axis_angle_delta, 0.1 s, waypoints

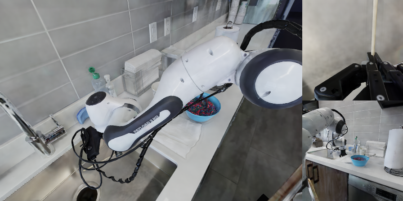R 572 461 73, 1 -2 -100, 99 -11 1, 5. Camera 159 492 700, 67 -36 -64, -52 -86 -5

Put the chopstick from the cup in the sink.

position: -0.5 0.9 -4.9; rotation: 0.73 0.08 -0.68 3.9; gripper: 0.0
